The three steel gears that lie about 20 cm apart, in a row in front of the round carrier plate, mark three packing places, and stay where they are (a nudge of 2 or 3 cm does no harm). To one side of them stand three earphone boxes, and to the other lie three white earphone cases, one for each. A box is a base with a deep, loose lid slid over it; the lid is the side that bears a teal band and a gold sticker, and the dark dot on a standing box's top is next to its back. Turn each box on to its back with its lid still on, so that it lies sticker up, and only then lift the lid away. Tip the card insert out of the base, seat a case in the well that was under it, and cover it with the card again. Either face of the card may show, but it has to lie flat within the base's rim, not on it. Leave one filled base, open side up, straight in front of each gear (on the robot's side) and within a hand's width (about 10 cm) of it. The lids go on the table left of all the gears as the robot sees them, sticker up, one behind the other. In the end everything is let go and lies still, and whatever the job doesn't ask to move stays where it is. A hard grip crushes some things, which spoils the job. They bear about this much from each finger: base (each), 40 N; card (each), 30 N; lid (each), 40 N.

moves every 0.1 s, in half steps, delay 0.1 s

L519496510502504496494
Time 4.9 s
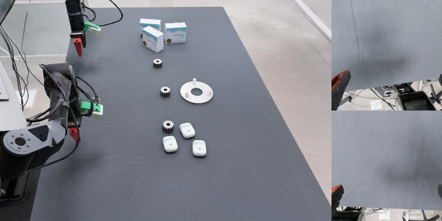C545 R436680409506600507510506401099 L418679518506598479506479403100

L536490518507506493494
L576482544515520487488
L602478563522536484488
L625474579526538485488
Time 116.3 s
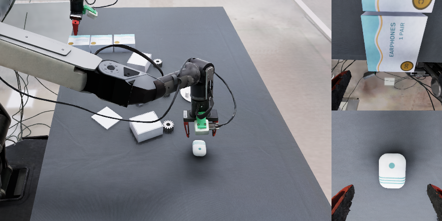C545 R536685408509597477401511505075 L404679561483599497511499401099

R504520500
R500516504
R498510502
R498504502
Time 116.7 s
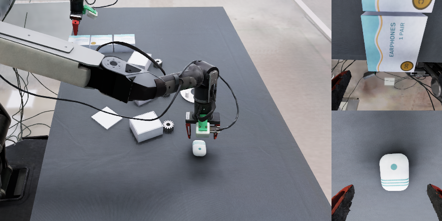C545 R537688408507597477401509509075 L404679561483599497511499401099

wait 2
R495508493500496500500
R491516487500492500500
R489520489500490500500
R489522487500490500500
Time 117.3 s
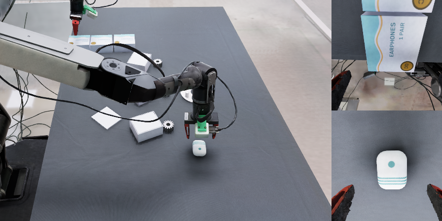C545 R536689409507597479401509506075 L404679561483599497511499401099

R495530493500492500500
R498540498
R501546494
R502548496
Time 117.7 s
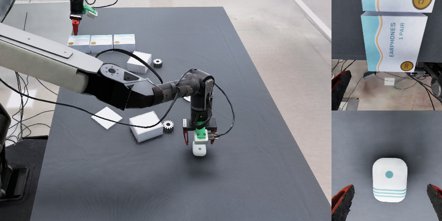C545 R536695407508597479400509502075 L404679561483599497511499401099

R502534498500500500494
R500520500500500500494
R500508502500498500488
R502502498498500500488
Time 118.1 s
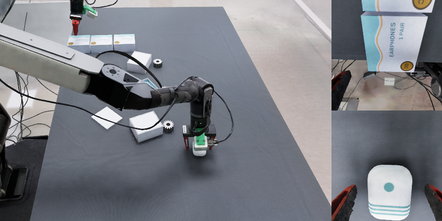C545 R536701407508598480400509501066 L404679561483599497511499401099

R500502498498500500488
R500500500500500500488
R500500500500500500488
R500500498500500500488
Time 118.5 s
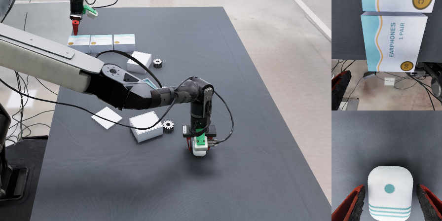C545 R536701406508597479400509502048 L404679561483599497511499401099

R500500500500500500489
R500500500500500500491
R500500500500500500494
R502482496500500500494
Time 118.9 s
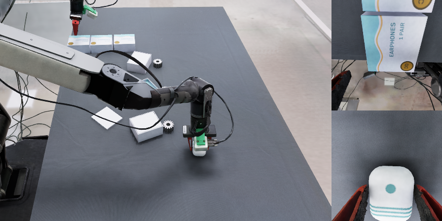C545 R536701406508597479400509502045 L404679561483599497511499401099

R505462494500500498504
R498442502500492498500
R496426504500486498500
R475436532504456500500
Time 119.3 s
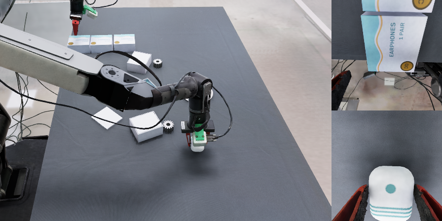C545 R533694409508598480400507495045 L404679561483599497511499401099

R456454556506428503500
R433468582506408503500
R424472595504398502500
R419472604504396500500
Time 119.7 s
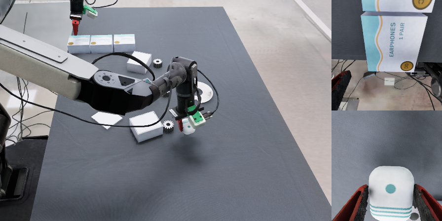C545 R521688426514599492422506438045 L404679561483599497511499401099

R421472609504398498500
R418478614504400498500
R414484616504404496500
R409490623505404494500
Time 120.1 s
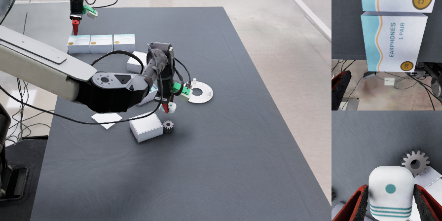C545 R507684443516599503473507404045 L404679561483599497511499401099

R405496627504404496500
R407500619502412496500
R412500616503416494500
R437506584502440496500
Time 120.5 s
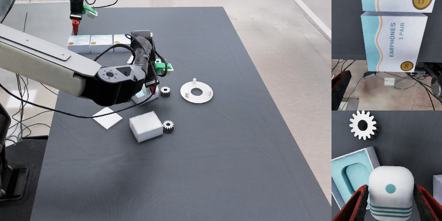C545 R489683468513598515544508410045 L404679561483599497511499401099

R460514556502464498500
R487518527502484498500
R501520512
R506512503
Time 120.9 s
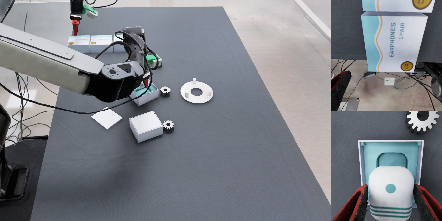C545 R484686475511598519558509419045 L404679561483599497511499401099

R502504502
hold
R502498504
R502498504
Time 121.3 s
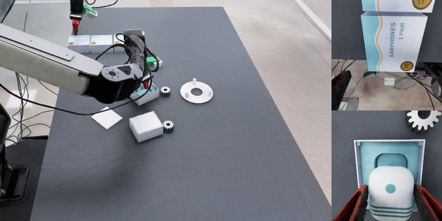C545 R484687475510598519557509419045 L404679561483599497511499401099

R502498502
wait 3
R504510504
R507522509
R505534509
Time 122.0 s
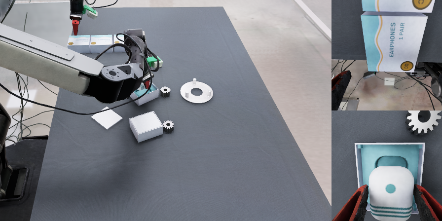C545 R486688475512597519557509419045 L404679561483599497511499401099

R499540506500498502500
R498534504
R498526500
R498516500500500500514
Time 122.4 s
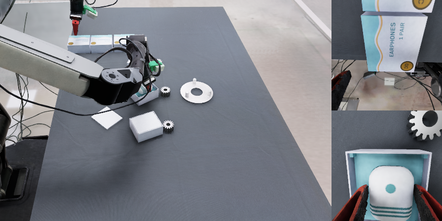C545 R486694476511598519558509419045 L404679561483599497511499401099

R498508500500500500506
R498504498
R498504496
R500504496
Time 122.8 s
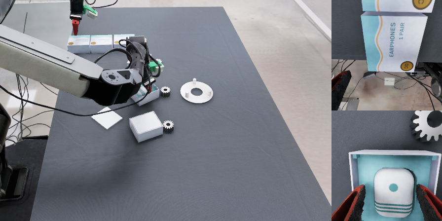C545 R487694477512597520558509419052 L404679561483599497511499401099

R500502496
R498502496
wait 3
R502484500
R504468500500500498500
R501454494500494498500
R499446488500488498500
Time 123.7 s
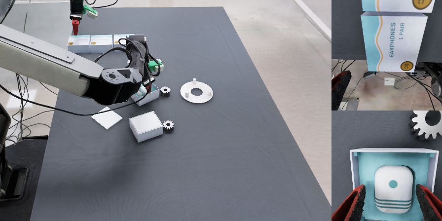C545 R486692477511597519559509420051 L404679561483599497511499401099

R486462464498464500500
R471480449498442500500
R457490429500422502540
R448496420502410502540
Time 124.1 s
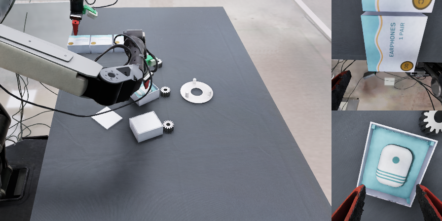C545 R481686471505598521583508445058 L404679561483599497511499401099

R444496414506406503532
R441498412510404503513
R437496409516406502500
R435496409520406502500
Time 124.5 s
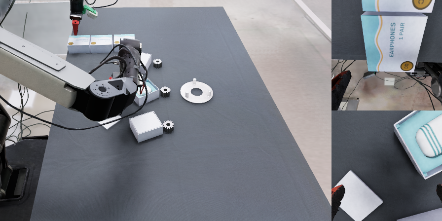C545 R469685457487596524598509516097 L404679561483599497511499401099

R438498415520414502500
R443500426522424502500
R456510453516450504500
R471518473510474503500
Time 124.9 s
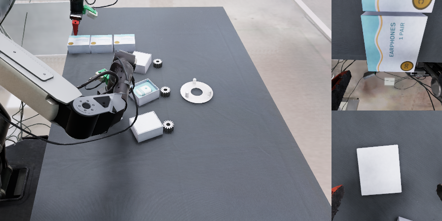C545 R456685442471592525569502573097 L404679561483599497511499401099

R485520490506488501500
R490518499
R496512500
R500504502
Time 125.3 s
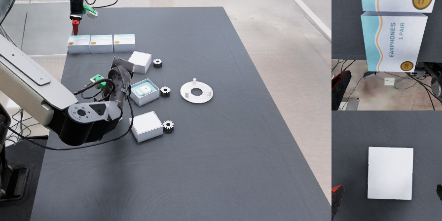C545 R453688441469591526564500577097 L404679561483599497511499401099

R502500502
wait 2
R506510501500504500500
R508518499500510500500
R504528500500508500500
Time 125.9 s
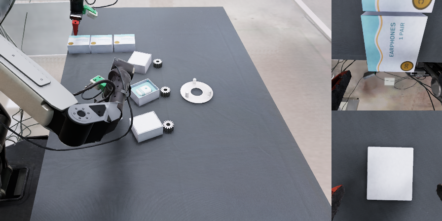C545 R454689442469591527565500576097 L404679561483599497511499401099

R498534502
R493536505500500502500
R487532511
R484530515
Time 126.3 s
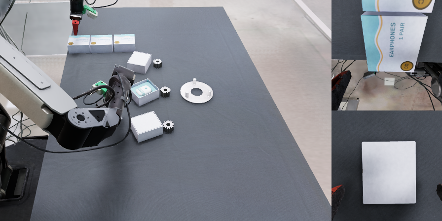C545 R454695442470591527567500574097 L404679561483599497511499401099

R484530515
R487530511
R487530511
R491524509
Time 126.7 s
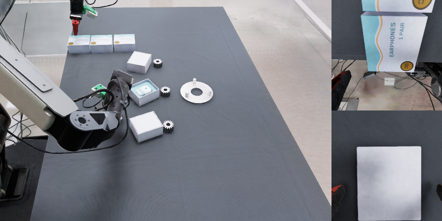C545 R453700443470591527567500574097 L404679561483599497511499401099

R493516507
R497508506
R500504504
R498504504500500498494
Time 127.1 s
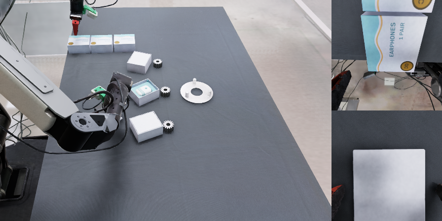C545 R452703444469591527567500574097 L404679561483599497511499401099

R498504502500500500494
R498504502500500500488
R498504502500500500488
R498504502500500500488
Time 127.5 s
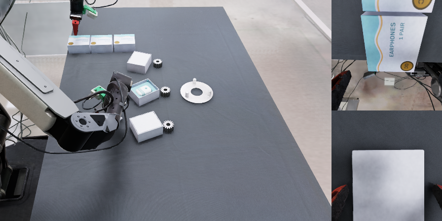C545 R452703444470591527567500574083 L404679561483599497511499401099

R500504500500500500488
R500504500500500500489
R500502500500500500491
R500502500500500500494
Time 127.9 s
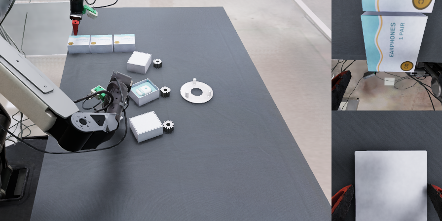C545 R452703445470591527567500574077 L404679561483599497511499401099

R500504500500500500494
R502486500500498498504
R504470500502496496500
R512440505498506496500
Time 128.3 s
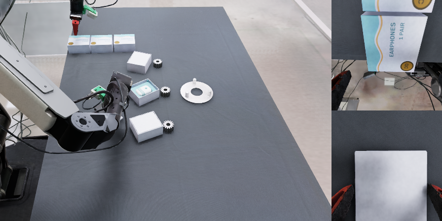C545 R451702445470591527567500575077 L404679561483599497511499401099

R519416512494516495500
R542414522485542490500
R557420532477566486500
R566430543478582484500
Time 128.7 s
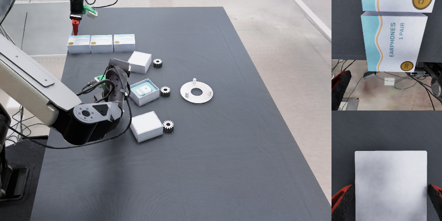C545 R455691447478594525584505554077 L404679561483599497511499401099

R565434551482590482500
R567454551487594485500
R565468553491594487500
R565480549495596489500
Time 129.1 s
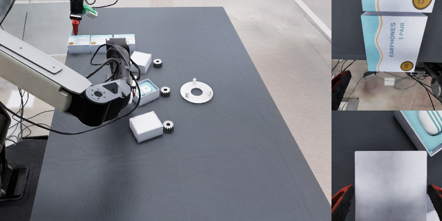C545 R470683455504598517597500477077 L404679561483599497511499401099

R567482549499598488500
R556486544501582488500
R544492539501566490500
R525500533503538494500
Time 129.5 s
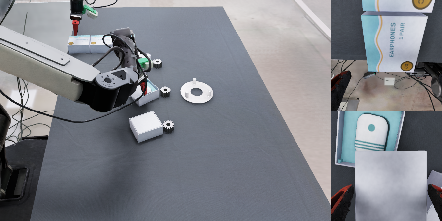C545 R481682461518598509568495427077 L404679561483599497511499401099

R513508527500514496500
R506512523
R504516522
R502512520
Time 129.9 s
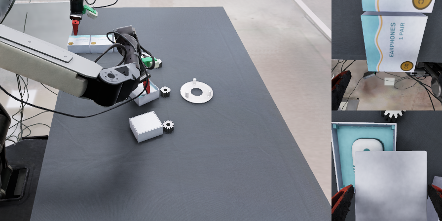C545 R484684466522597507558493419077 L404679561483599497511499401099

R502508518
R503500512
R501496506
R502494502
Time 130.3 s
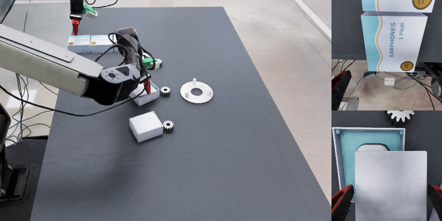C545 R485687468522597507558493419077 L404679561483599497511499401099

R502494500
R502492500
R502492500
R502494500
hold
R502496498
R500496500
R500498500
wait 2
R497506510
R494514521502498500500
R497518528
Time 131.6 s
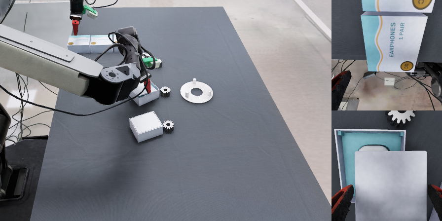C545 R485686469522597507559493419077 L404679561483599497511499401099

R499520528
R501518526
R501514526
R502510524
